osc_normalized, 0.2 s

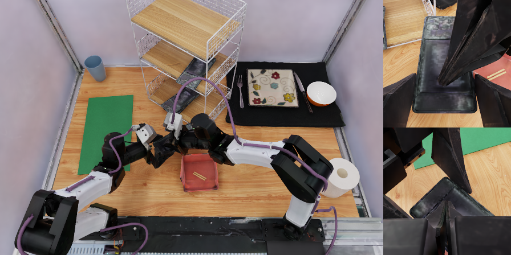R 264 118 135, 23 91 -34, 97 -25 0, 0. L 264 121 128, 53 -82 -20, -83 -55 3, 75. Camera -162 5 971, 51 2 -86, 1 -100 -2

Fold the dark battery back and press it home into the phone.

[-0.025, -0.081, 0.118, -0.005, 0.002, -0.053, 1.00, 0.004, 0.003, 0.000, 0.001, 0.002, 0.005, 0.21]
